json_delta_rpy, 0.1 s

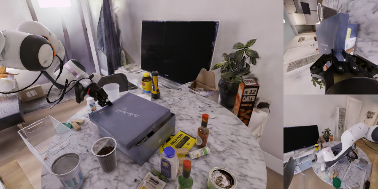R 580 198 132, 0 -89 -46, 11 46 -88, 41. Camera 160 -420 578, 66 59 -47, 64 -77 -7

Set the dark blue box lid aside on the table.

{"arm": {"position": {"x": -0.5, "y": -1.4, "z": 17.4}, "rotation": {"roll": -0.5, "pitch": 0.0, "yaw": 0.1}, "grip": 0.01}}
